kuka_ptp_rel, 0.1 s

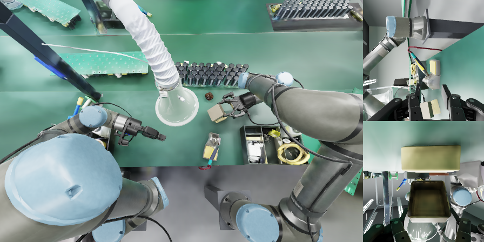R joints -97 -134 -90 -130 153 5, 476 -207 98, -34 94 -7, -94 -35 -1, 69. L joints -59 -101 -127 -109 50 -105, 321 92 130, -30 -90 -31, 10 29 -95, 40. Camera 164 3 807, 34 0 -94, -1 -100 0

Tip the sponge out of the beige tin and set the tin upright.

R: PTP_REL {A1 0.58, A2 4.72, A3 -3.69, A4 12.46, A5 -2.68, A6 9.57}
R: GRIP(29.8)
L: GRIP(40.3)
